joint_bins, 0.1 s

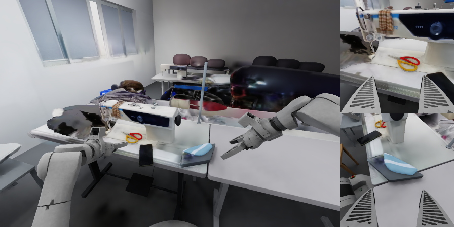R joints -49 -67 -14 -111 26 -58 58, 398 -263 109, 34 46 -82, 80 -60 0, 119. L joints 73 4 -14 -129 12 67 -27, 471 328 83, 85 -3 -53, -4 -100 0, 119. Base. Camera -123 24 581, 89 0 -46, 0 -100 0

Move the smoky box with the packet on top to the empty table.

128 128 128 128 128 128 128 252 128 128 128 128 128 128 128 254 131 127 128
